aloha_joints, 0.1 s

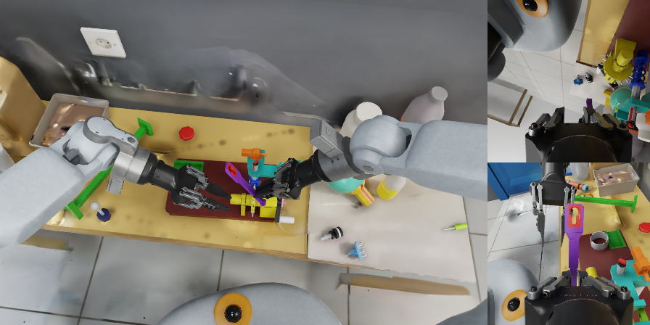R joints 56 27 -117 113 81 -15 -28, 402 -108 199, 13 70 -71, 91 -37 -20, 12. L joints -14 -50 70 -81 114 -11 -69, 392 -36 214, -41 -80 -44, 90 -29 -32, 32. Camera 84 -4 991, 45 -10 -89, -23 -97 0
[-0.253, -0.877, 1.222, -1.416, 1.985, -0.184, -1.201, 0.32, 0.979, 0.479, -2.040, 1.975, 1.421, -0.255, -0.490, 0.11]

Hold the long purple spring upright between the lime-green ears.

[-0.252, -0.877, 1.222, -1.416, 1.985, -0.184, -1.201, 0.32, 0.905, 0.429, -2.043, 1.993, 1.385, -0.183, -0.489, 0.00]
